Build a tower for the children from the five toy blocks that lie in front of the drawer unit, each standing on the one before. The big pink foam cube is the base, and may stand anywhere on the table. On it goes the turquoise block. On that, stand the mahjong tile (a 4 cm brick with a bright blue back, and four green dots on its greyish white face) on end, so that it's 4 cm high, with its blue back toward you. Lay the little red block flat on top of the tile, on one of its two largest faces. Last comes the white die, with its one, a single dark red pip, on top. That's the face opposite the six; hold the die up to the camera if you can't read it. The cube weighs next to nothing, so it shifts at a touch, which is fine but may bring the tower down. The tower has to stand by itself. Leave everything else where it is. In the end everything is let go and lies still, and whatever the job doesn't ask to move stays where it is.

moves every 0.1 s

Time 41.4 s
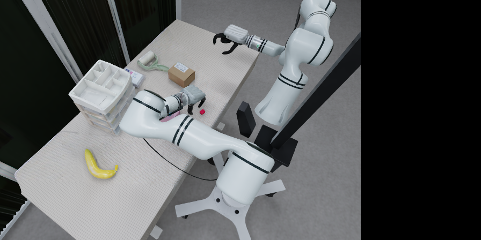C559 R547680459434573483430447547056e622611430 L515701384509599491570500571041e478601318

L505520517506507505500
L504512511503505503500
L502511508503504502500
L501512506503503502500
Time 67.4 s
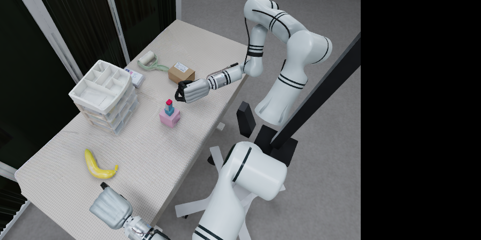C559 R495679394438561549439501421014e573615433 L443680288476581554430447548038e499611230

R489498488505497508491
R491499489504497507491
R488498490506497509491
R489499487505497509491
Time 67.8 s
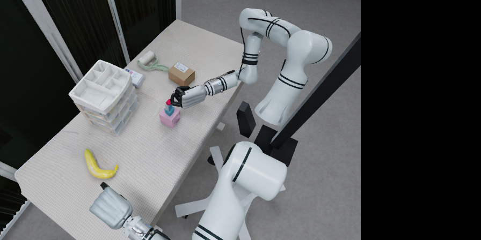C559 R491678390429549550443501418014e570622430 L443680288476581554430447548038e499611230

R493499492503498506491
R495502494503498505491
R495503496503499505491
R496504495503499504491
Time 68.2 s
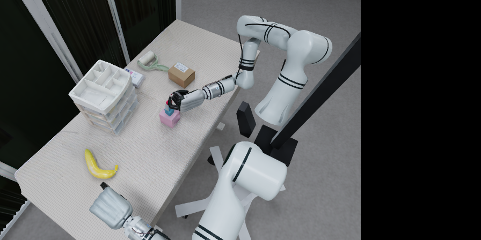C559 R488679387424541550445500416014e569627428 L443680288476581554430447548038e499611230

R496503495502499504491
R495503496502498504491
R496504496502498504491
R497503497502499503491
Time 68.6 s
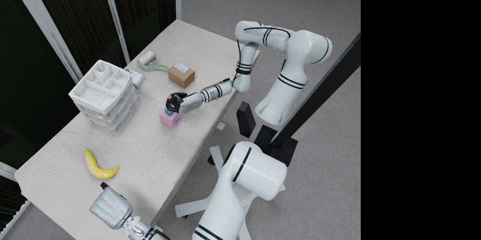C559 R486680385421535550447500415014e568631426 L443680288476581554430447548038e499611230

R499502497
hold
hold
hold
R500503501
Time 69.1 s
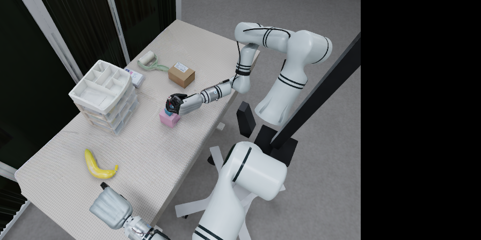C559 R486681385420535550447500415014e567632425 L443680288476581554430447548038e499611230

R500506502
R500507502
R501505501
R501505500
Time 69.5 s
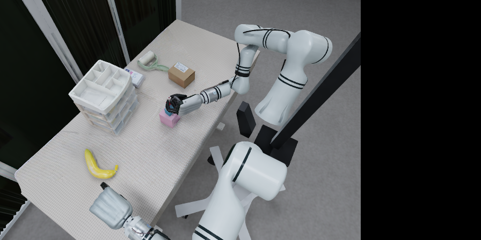C559 R486682386420534550447500415014e568633425 L443680288476581554430447548038e499611230

R501506499
R501506499
R501504500
R500502500500500500526
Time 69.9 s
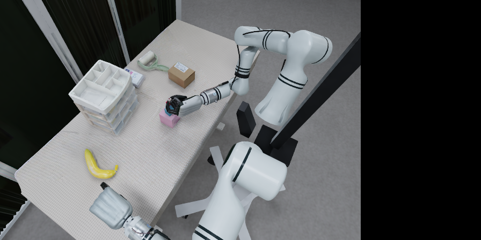C559 R486684386420534550447500415014e568635424 L443680288476581554430447548038e499611230

R500501500500500500526
R501501499500500500515
R501501500500500500505
hold
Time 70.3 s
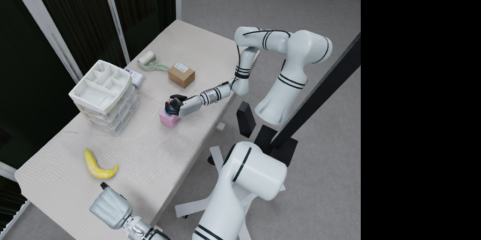C559 R486684386420534550447500415028e568635424 L443680288476581554430447548038e499611230

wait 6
R500495500
R500490500
R499485500
R498482501
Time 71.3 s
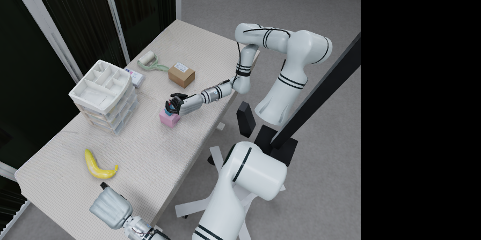C559 R487681385420535550447500415028e568632426 L443680288476581554430447548038e499611230

R503482507495505497500
R508483512491511493500
R513490518488513492540
R515496523487513491540
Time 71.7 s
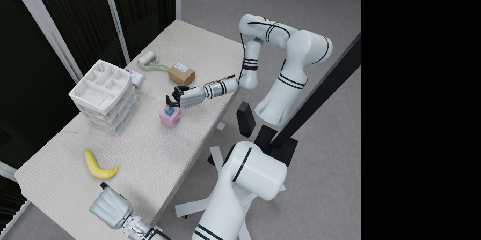C559 R491676390431549554436495423055e572627430 L443680288476581554430447548038e499611230

R516499525487513492528
R516498524487513493513
R518500524486513494508
R518500524486512495500
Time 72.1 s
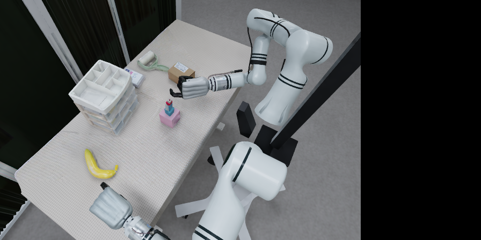C559 R498676399447566553423488438072e579624433 L443680288476581554430447548038e499611230

R516500522487511496500
R513499519489510497500
R511499516491508497500
R506499509495504499500
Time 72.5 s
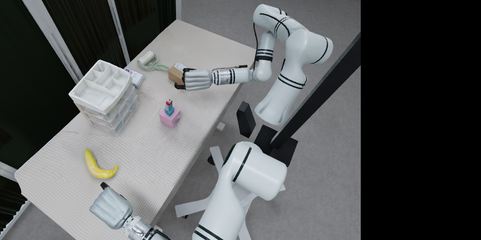C559 R503676406457576549415484450072e585622434 L443680288476581554430447548038e499611230

R505498508496503500500
R505499507496503499500
R505499508496504499500
R504499507496503500500
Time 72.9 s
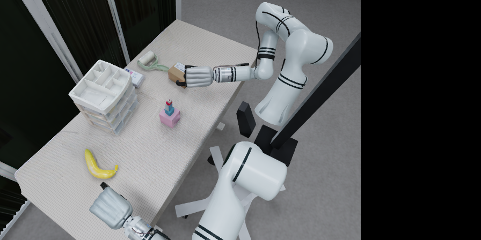C559 R506676408459579546413482454072e587621435 L443680288476581554430447548038e499611230

R504499507496503500500
R504498507497503499500
R505499506496503499500
R503499504497502500500
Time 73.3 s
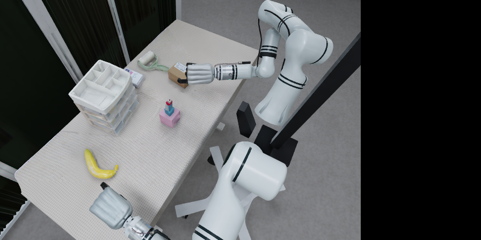C559 R507676411462582543411480459072e589619435 L443680288476581554430447548038e499611230

R501499502
hold
hold
hold
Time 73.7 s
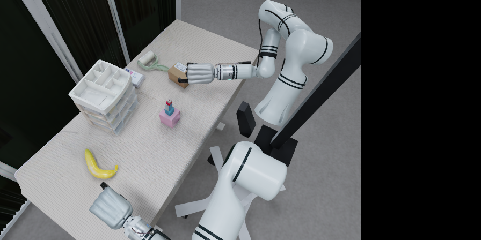C559 R508676411462582543411480459072e589619435 L443680288476581554430447548038e499611230

hold
hold
hold
hold
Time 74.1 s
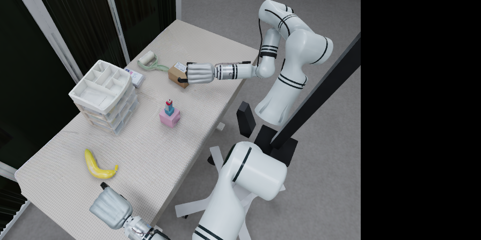C559 R508676411462582543411480459072e589619436 L443680288476581554430447548038e499611230

hold
hold
hold
hold
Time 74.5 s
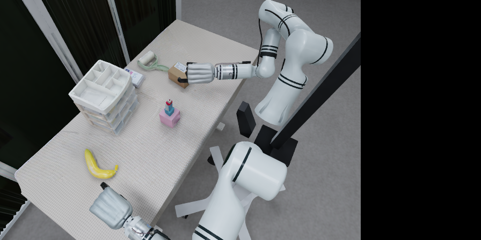C559 R508676411462582543411480459072e589619436 L443680288476581554430447548038e499611230

done
